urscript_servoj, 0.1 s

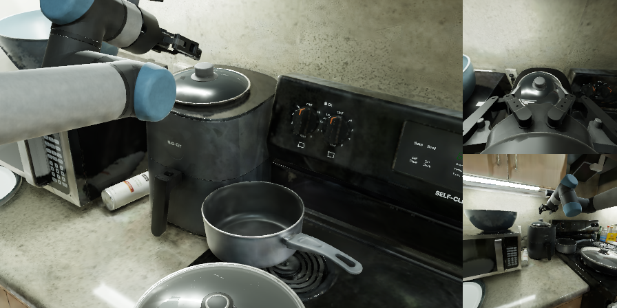R joints -181 -68 80 -162 -91 0, 809 120 405, 87 -3 -50, -2 -100 1, 85. Camera 48 -459 700, 75 45 -48, 52 -86 0
servoj([-3.1574, -1.1883, 1.3984, -2.8304, -1.5812, -0.0031])
rq_move(1)

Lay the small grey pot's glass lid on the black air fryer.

servoj([-3.1583, -1.1924, 1.3977, -2.8319, -1.5803, -0.0029])
rq_move(0)
